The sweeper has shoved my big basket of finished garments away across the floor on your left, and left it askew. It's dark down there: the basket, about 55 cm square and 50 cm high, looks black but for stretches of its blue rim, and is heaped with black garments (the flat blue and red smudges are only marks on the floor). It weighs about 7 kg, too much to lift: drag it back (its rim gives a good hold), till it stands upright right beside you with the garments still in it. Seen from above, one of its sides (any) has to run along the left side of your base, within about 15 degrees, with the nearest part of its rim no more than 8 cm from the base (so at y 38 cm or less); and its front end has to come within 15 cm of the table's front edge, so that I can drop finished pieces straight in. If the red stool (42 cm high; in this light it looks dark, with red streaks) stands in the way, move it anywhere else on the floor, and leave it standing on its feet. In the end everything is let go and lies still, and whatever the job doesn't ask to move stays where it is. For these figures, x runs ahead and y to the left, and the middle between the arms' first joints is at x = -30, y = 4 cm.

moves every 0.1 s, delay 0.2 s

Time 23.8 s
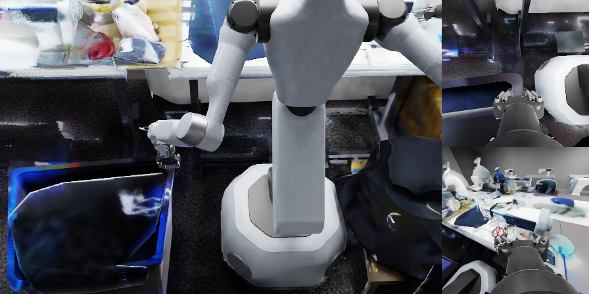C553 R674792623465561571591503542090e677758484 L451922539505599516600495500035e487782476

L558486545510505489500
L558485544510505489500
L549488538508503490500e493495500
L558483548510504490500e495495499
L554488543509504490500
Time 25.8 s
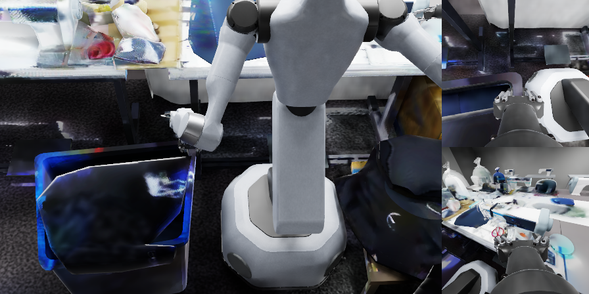C553 R674792623465561571591503542090e677758484 L474919560509596525600491498035e487783477

L523497519504500497500e497503504
L527496522504500496500e495503505
L533494527505501495500e497505505
L536493528506502495500
L538490530506501494500
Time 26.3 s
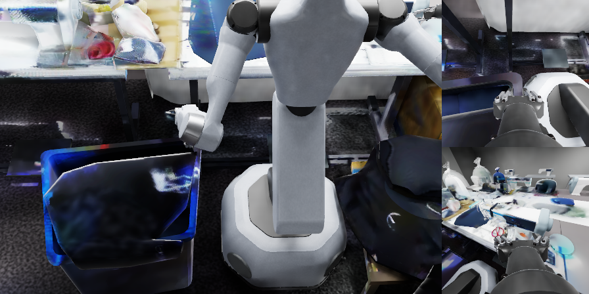C553 R674792623465561571591503542090e677758484 L477918564509596527600491500033e487784478

L538492529506501493500
L534494526506501494500e497505505
L533493525506501494500e495504505
L533492524505501494500
L540492531506501493500e497507507
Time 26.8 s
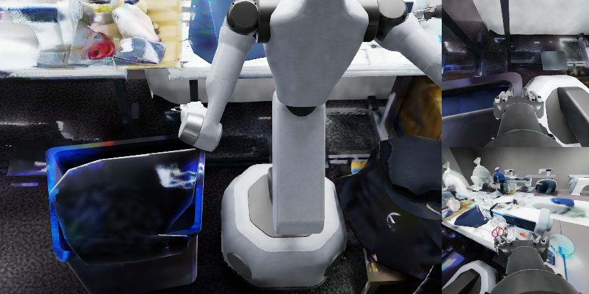C553 R674792623465561571591503542090e677758484 L481918568509595529600491499033e486786479

L538492528506501493500e492504507
L545492536507501493500e492507509
L546490535507501492507e494507509
L543489531506502492500
L549487536508501491500e496507507
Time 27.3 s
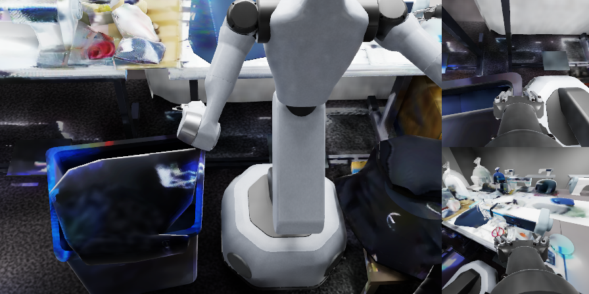C553 R674792623465561571591503542090e677758484 L481918569507596528600493501033e485785480

L544486532507502492500e491503507
L549484535508501491500e488501507
L545484531507502491500
L538487527507502492500
L526490521505501495500
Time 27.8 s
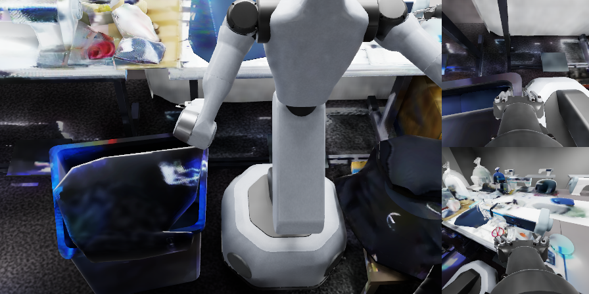C553 R674792623465561571591503542090e677758484 L486917573508595530600492501034e482785481

L519494515503501496500
L519495514503501496500e492501506
L520493515504500496500e489500506
L521491516504501496500
L522490516504501496500
